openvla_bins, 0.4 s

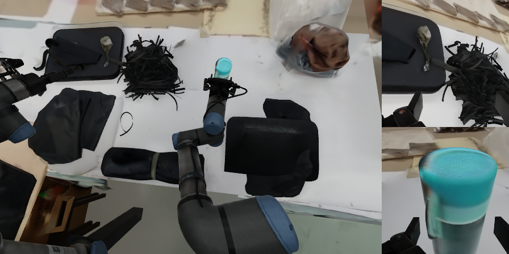R 145 -239 800, 21 -77 60, 98 19 -9, 86. L -533 -238 724, 42 -57 71, 87 3 -49, 84. Camera 870, -4 -22 -97

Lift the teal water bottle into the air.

131 120 135 128 128 128 136 192 169 113 172 134 190 251
